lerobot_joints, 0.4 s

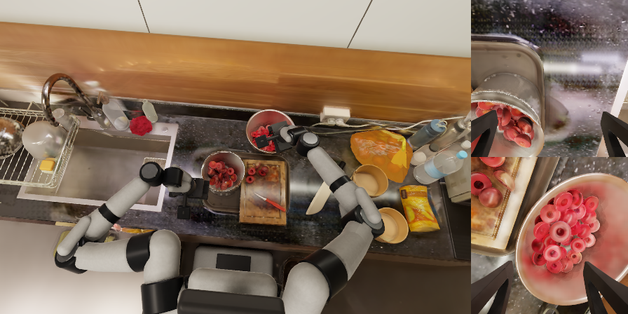R joints -52 39 -52 -87 -19 6 -65, 556 -124 190, 20 22 -96, 88 40 27, 61. L joints -5 72 -6 -142 -24 -50 -91, 316 175 188, 4 -2 -100, -1 100 -2, 89. Camera 54 5 1173, 39 2 -92, 8 -100 1
{"right_j1.pos": -52.1, "right_j2.pos": 38.6, "right_j3.pos": -51.6, "right_j4.pos": -87.3, "right_j5.pos": -19.5, "right_j6.pos": 6.1, "right_j7.pos": -65.5, "right_grip.pos": 68, "left_j1.pos": -4.7, "left_j2.pos": 72.4, "left_j3.pos": -5.7, "left_j4.pos": -142.3, "left_j5.pos": -24.2, "left_j6.pos": -49.8, "left_j7.pos": -91.5, "left_grip.pos": 99}

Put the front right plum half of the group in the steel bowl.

{"right_j1.pos": -52.3, "right_j2.pos": 41.7, "right_j3.pos": -52.6, "right_j4.pos": -90.6, "right_j5.pos": -18.1, "right_j6.pos": 7.3, "right_j7.pos": -65.2, "right_grip.pos": 69, "left_j1.pos": -4.7, "left_j2.pos": 72.4, "left_j3.pos": -5.7, "left_j4.pos": -142.3, "left_j5.pos": -24.2, "left_j6.pos": -49.8, "left_j7.pos": -91.5, "left_grip.pos": 99}
